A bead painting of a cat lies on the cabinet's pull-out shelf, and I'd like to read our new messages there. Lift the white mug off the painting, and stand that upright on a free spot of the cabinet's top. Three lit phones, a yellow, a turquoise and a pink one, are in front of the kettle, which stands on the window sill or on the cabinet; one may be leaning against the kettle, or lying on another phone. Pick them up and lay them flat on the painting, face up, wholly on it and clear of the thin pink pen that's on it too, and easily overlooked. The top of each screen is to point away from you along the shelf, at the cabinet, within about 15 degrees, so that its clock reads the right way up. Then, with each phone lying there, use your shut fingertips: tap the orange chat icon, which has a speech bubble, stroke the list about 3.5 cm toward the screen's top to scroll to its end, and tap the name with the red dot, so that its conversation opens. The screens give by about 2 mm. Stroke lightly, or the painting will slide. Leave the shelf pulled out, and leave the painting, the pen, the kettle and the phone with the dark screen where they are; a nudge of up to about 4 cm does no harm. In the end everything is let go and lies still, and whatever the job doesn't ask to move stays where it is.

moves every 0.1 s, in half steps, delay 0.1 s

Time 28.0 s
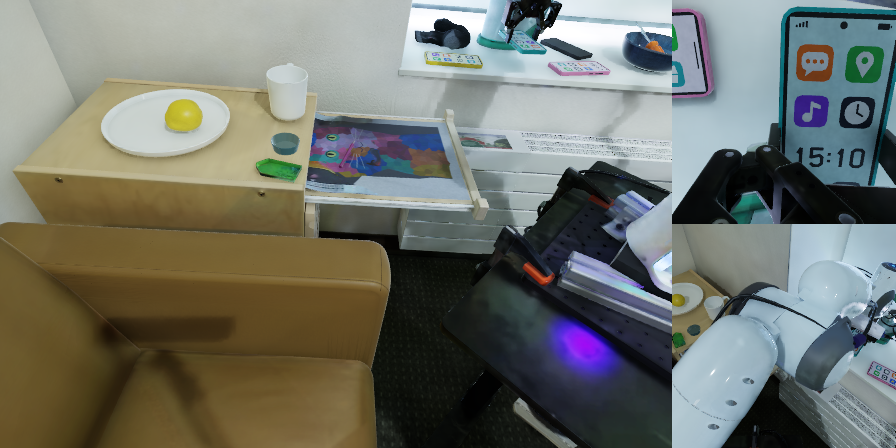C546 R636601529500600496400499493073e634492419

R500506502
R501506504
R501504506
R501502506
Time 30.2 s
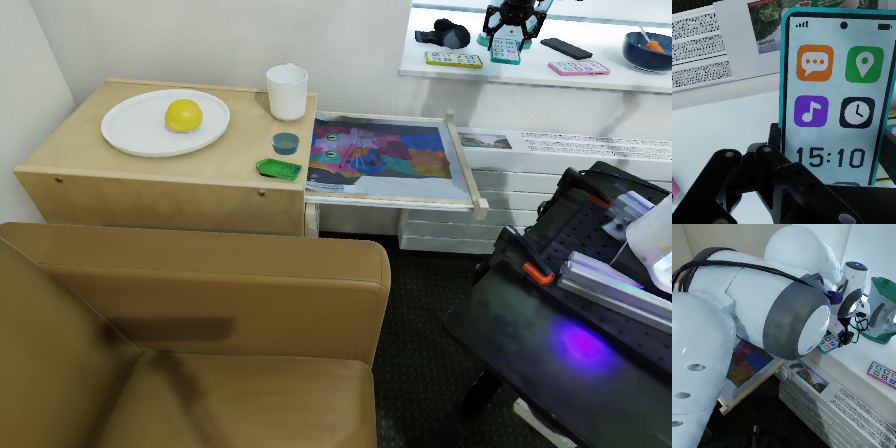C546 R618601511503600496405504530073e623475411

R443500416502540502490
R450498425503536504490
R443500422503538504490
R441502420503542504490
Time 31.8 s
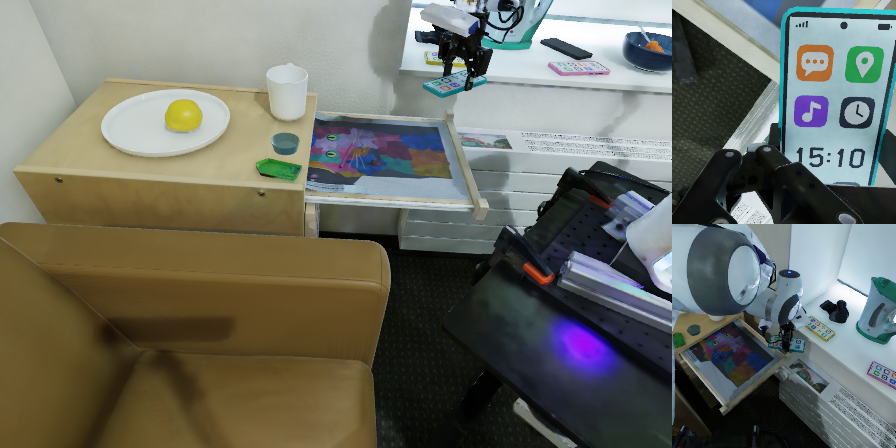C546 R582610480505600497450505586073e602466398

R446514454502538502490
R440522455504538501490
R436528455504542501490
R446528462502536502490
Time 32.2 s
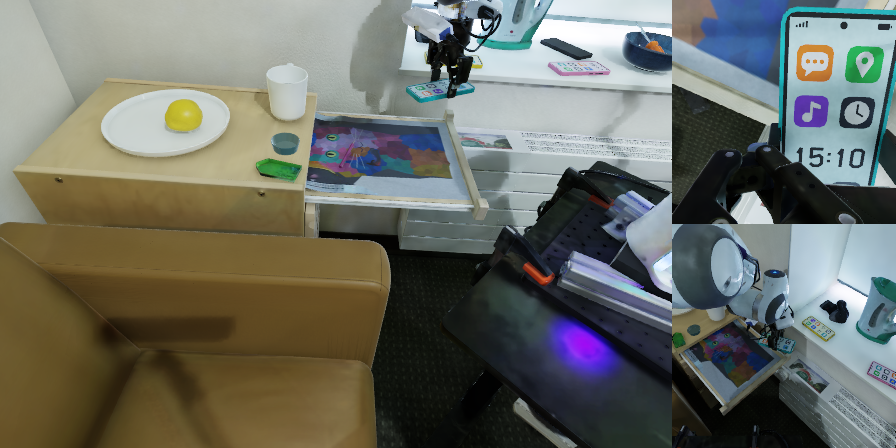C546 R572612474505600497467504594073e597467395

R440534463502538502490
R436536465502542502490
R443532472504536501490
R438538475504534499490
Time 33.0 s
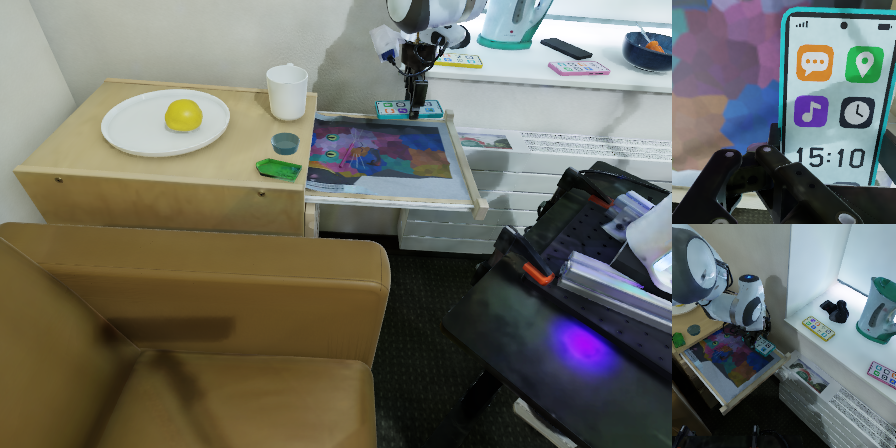C546 R554621464506600498500502600073e585473391

R484538500500510502490
R490538502501508504490
R492534501501506504490
R492532501501506504490
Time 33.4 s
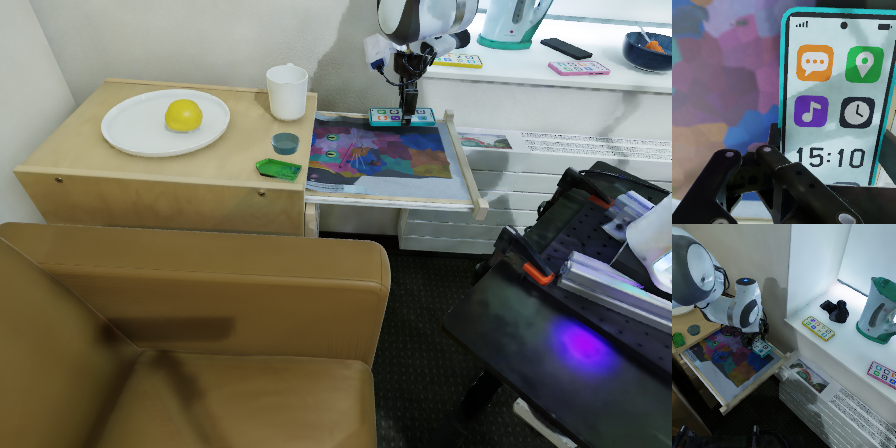C546 R551626463507600498504502600073e582477391

R492528499
R491526497
R491526497
R491528495
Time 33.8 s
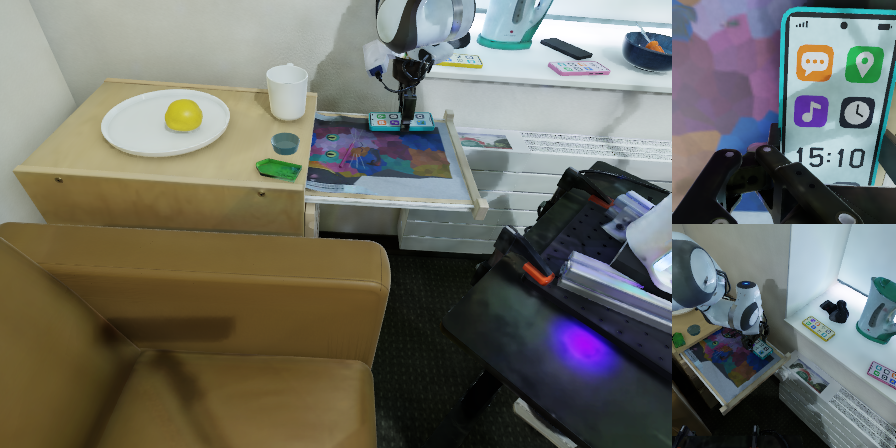C546 R552629464507600498505501600073e581479392

R491522495
R491516495499502506490
R491510497499502506490
R491508497499502506490
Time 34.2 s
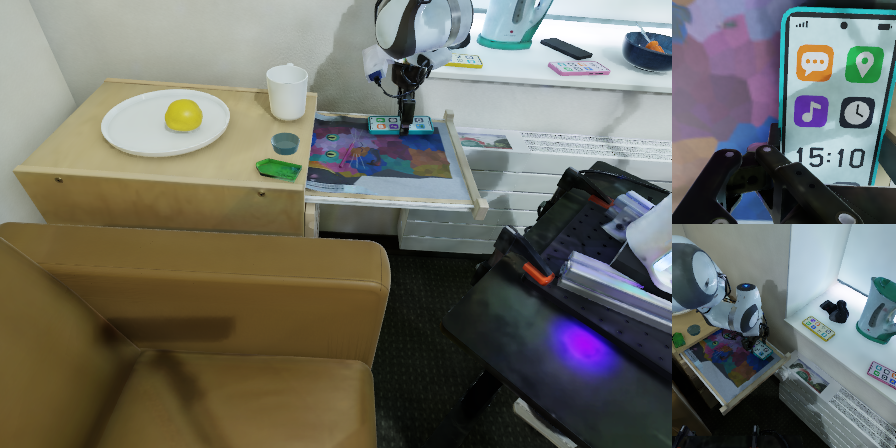C546 R552631464507600498505501600073e580481392

R491506497499504506490
R493508495499504506490
R495506497
R498504498
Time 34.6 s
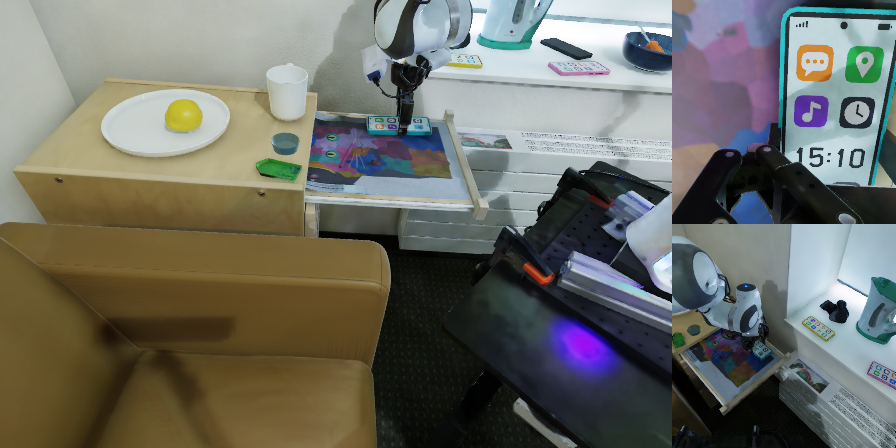C546 R551632464506600498506501600073e580481393

hold
hold
hold
hold
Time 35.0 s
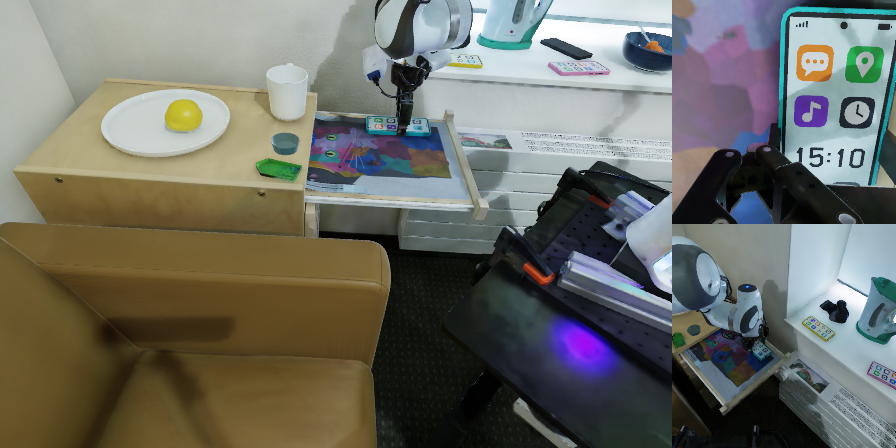C546 R550632464504600498507502600073e580481393

hold
hold
hold
hold
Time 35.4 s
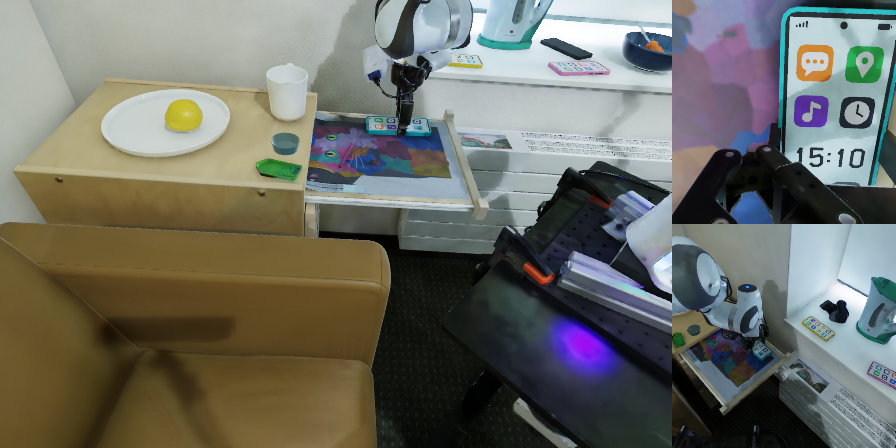C546 R550632464504600498507502600073e580481393

hold
hold
R502500498500500498514
R502498498500500498509
R502498498500500498509
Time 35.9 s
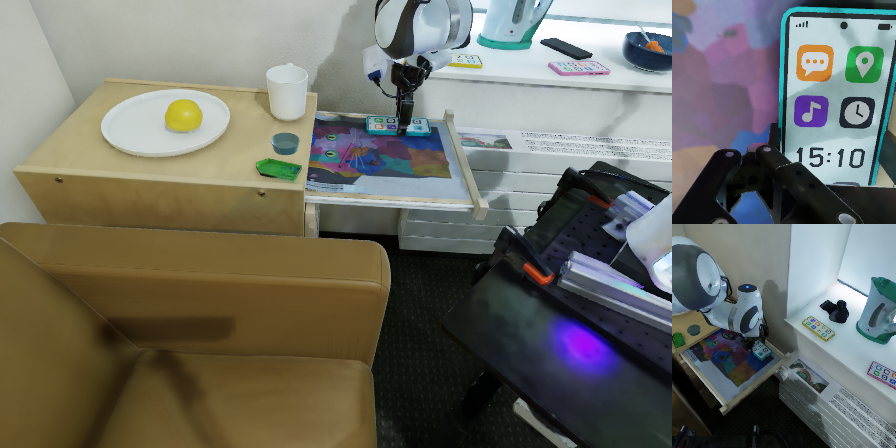C546 R550632464504600498506502600076e580481393

hold
R502472498
R502446498
R538422496500500500507
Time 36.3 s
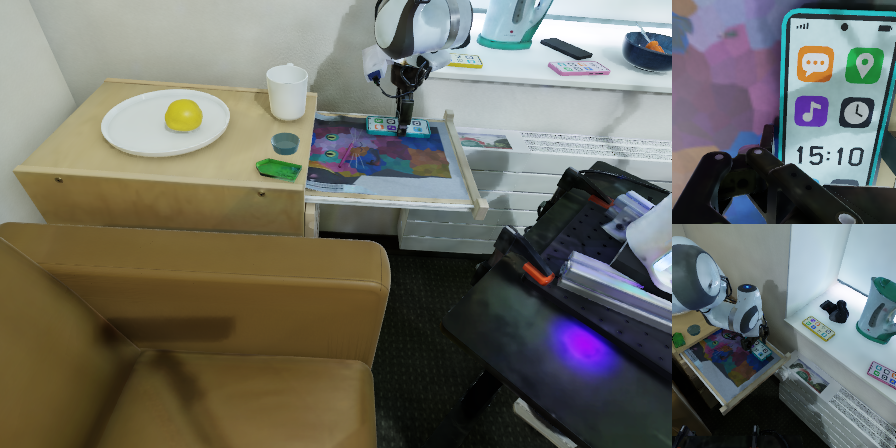C546 R550632464504600498506501600082e581480393

R573402489498500500507
R599404487496502499505
R609414487
R605426488
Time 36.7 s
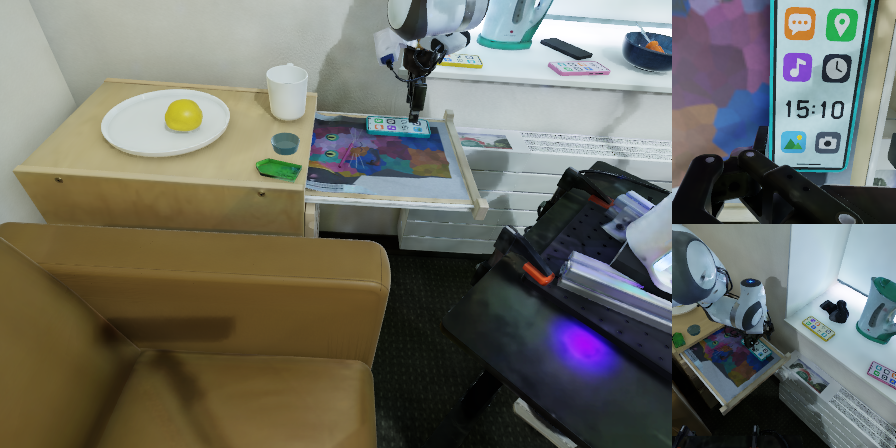C546 R558622466504600500507500600089e585473391

R599436499496500501500
R593440510
R586444521
R578446535496500501500
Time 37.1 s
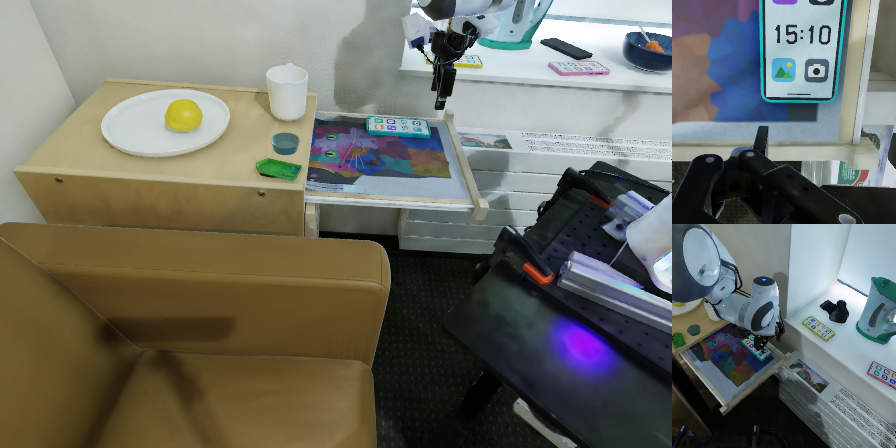C546 R571615468503600500508500600089e592466390

R572448546
R565452555
R557454568496500501500
R548458578
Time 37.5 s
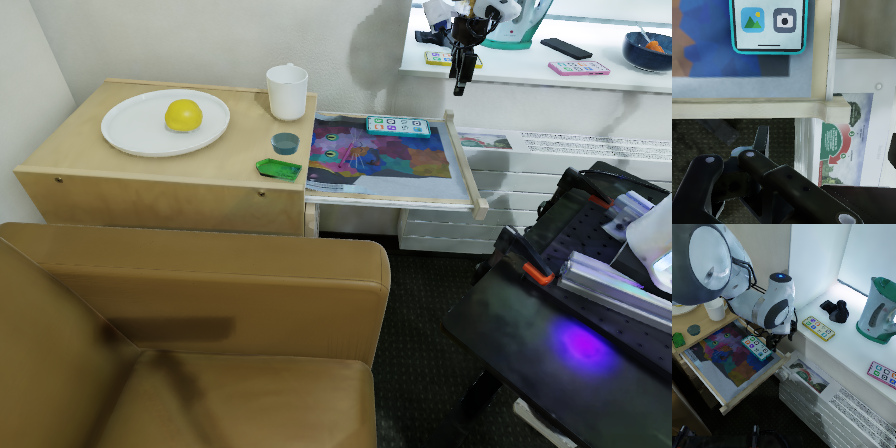C546 R582609476502600500508500600089e597464392

R543462582
R538468589
R535476596496500499500
R533484598
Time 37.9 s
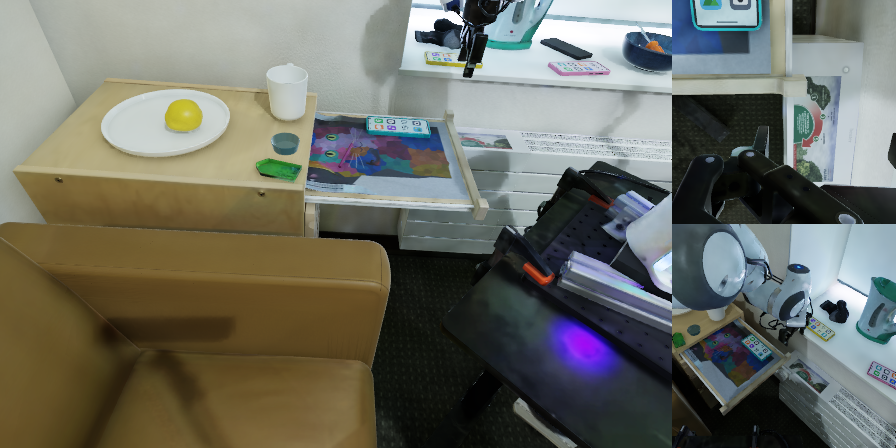C546 R588603487500600500509500600089e601465395

R532490602
R528492605
R524492606495500497500
R520494604
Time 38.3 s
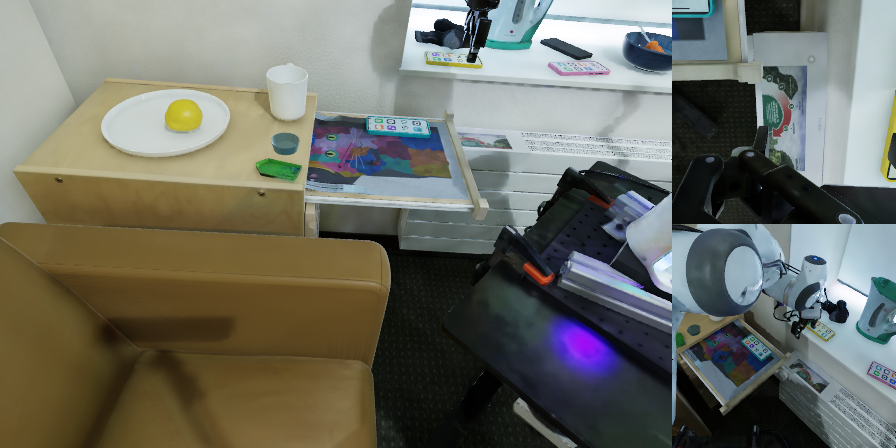C546 R592600500500600500510500600089e603470401

R517496599498500498500
R514500589
R510502575
R505504558
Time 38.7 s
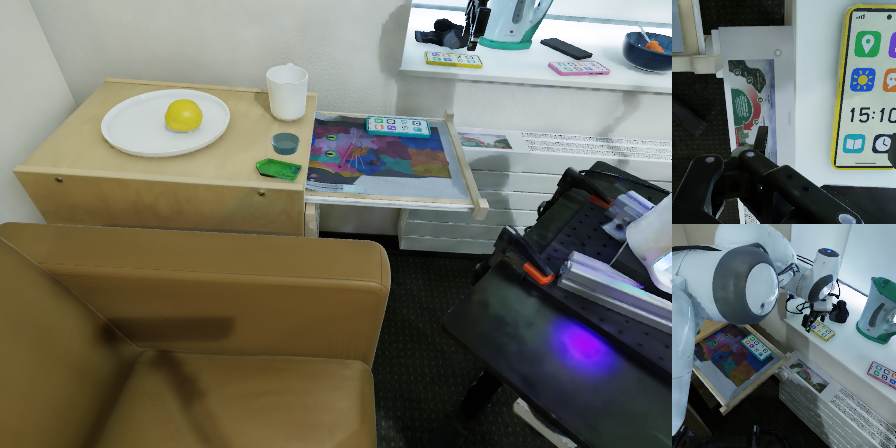C546 R595598513500600500510500599089e604477407

R504504550
R502504542
R504504538496502501500
R505504534
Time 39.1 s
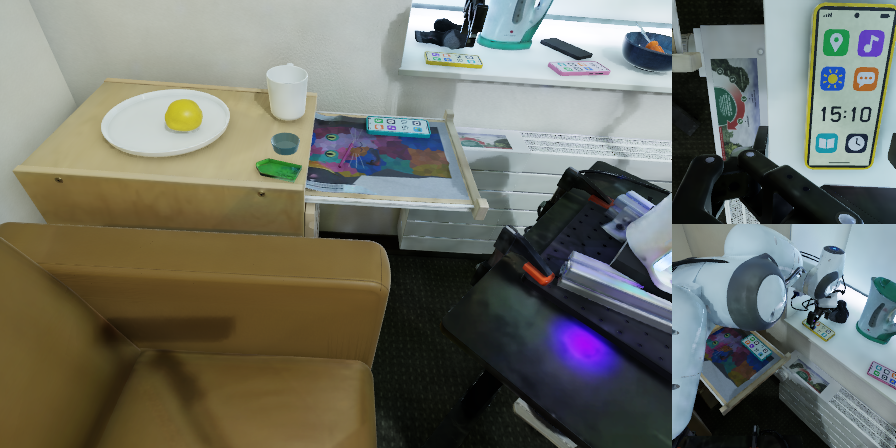C546 R595599519501600500510500600089e605483410

R505504532
R505502530
R502502528
R501502522
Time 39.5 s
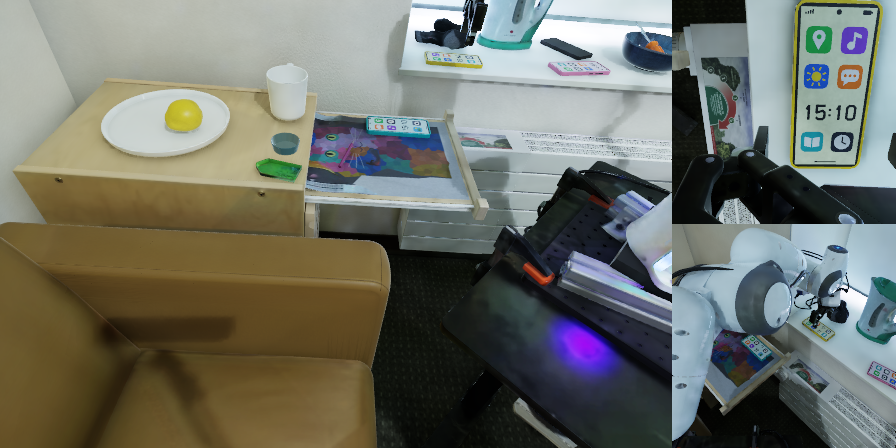C546 R596599523500600500510500600089e606486412

R500502516
R500500512
R499500508
R499498506
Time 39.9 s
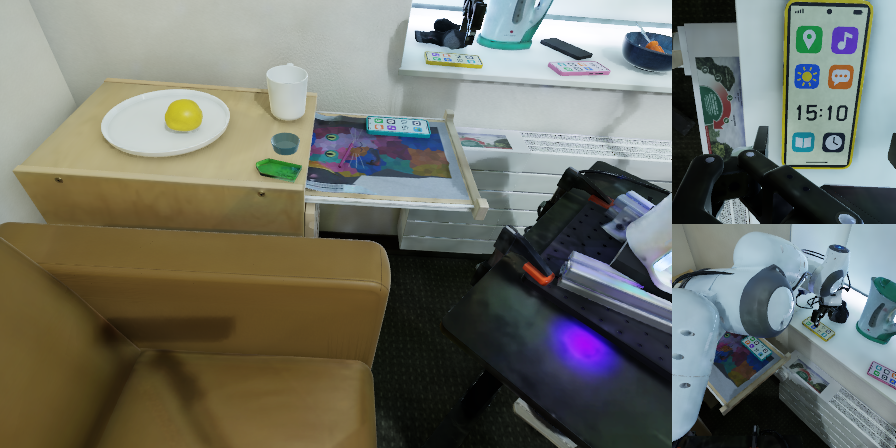C546 R596599524500600500510500600089e607489414

R501498506
hold
hold
hold
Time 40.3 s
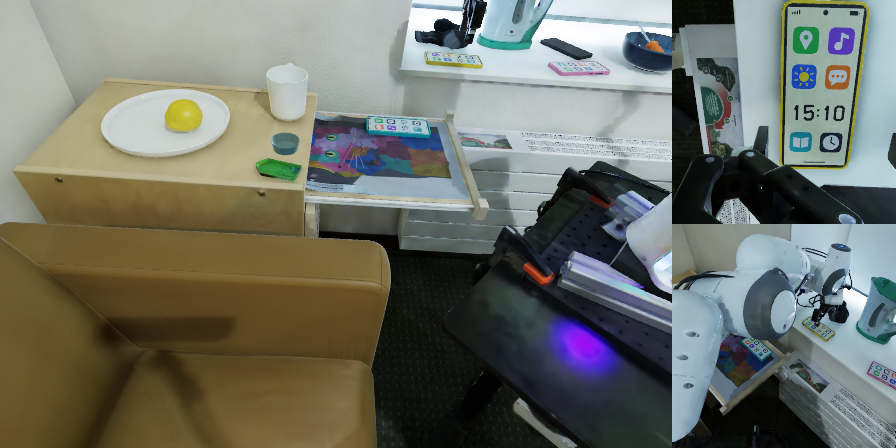C546 R596599525500600499510502600089e607490414

hold
hold
hold
hold
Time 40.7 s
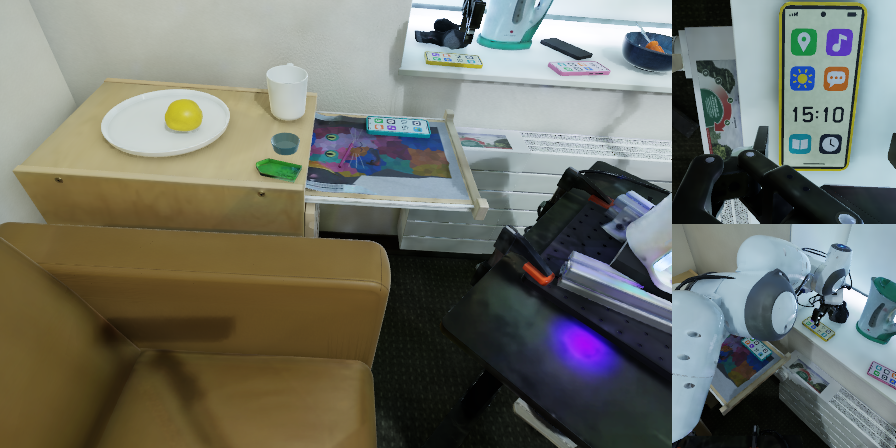C546 R596599525500600498511502599089e608491415

hold
R491520495
R483540495498500500500
R483540495
R486548500
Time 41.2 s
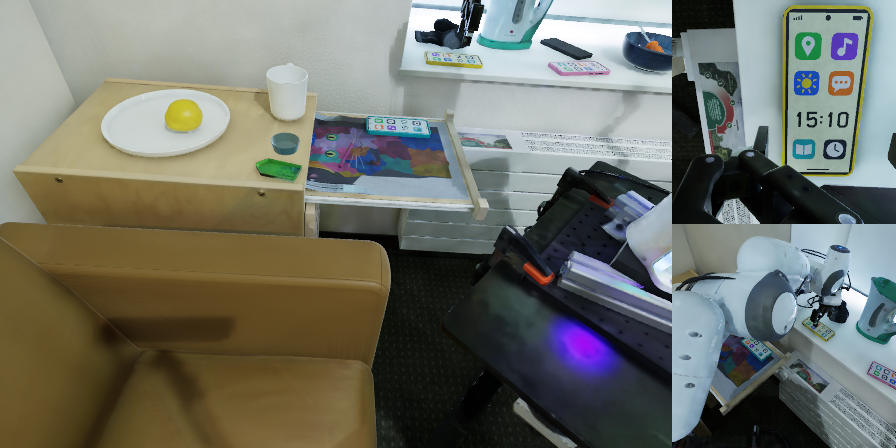C546 R595602524499600497511503599089e607492415

R489546506
R491542507
R494538511
R496532513
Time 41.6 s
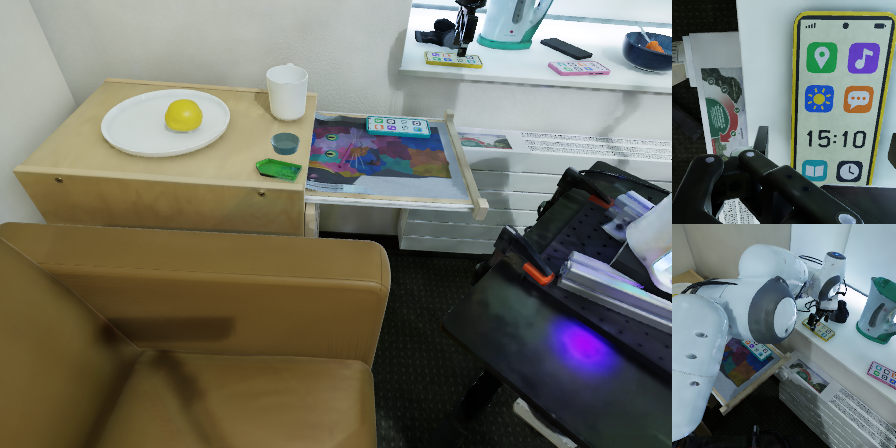C546 R593608523500600495511505599089e607495416

R496528515507500503500
R496520515507500503500
R496518515507500503500
R496518517507500503500
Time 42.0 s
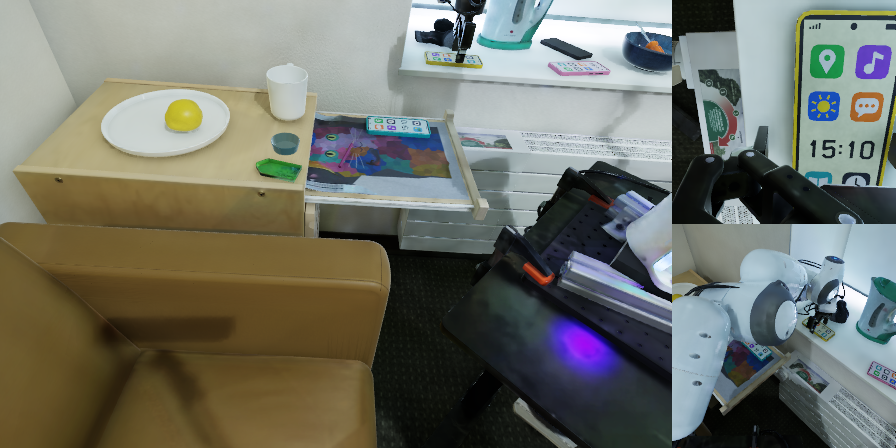C546 R593612522501600495511505599089e606498416

R496522515507500503500
R496522515507500503500
R496518515507500503500
R496516515505500503500
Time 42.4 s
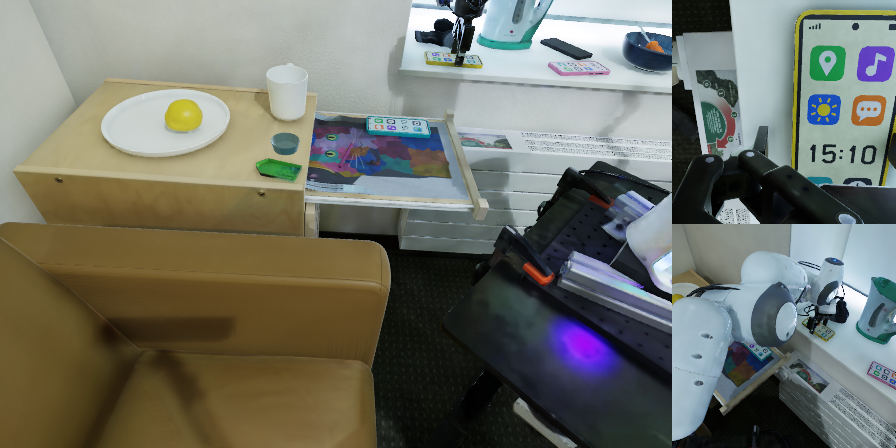C546 R593613523501600495511505599089e606499417

R496516513505502503500
R496514513505502503500
R498514510
R496510511505500503500
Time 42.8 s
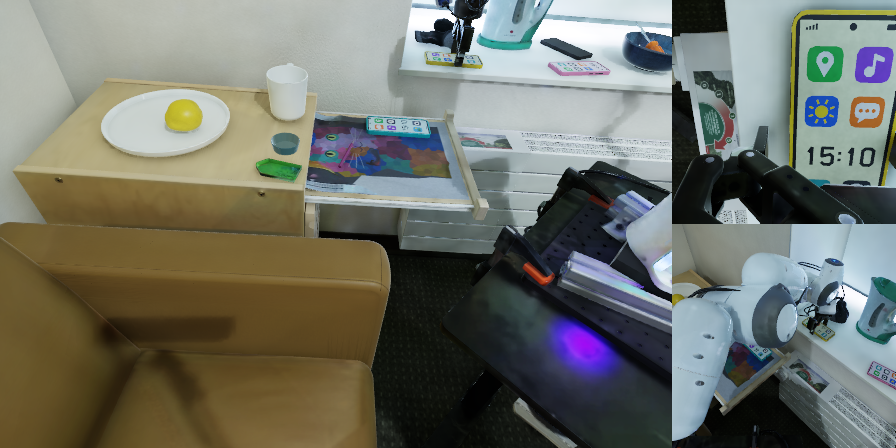C546 R593614523501600495511505599089e607500417

R496506511505500503500
R495502509
R497500505
hold
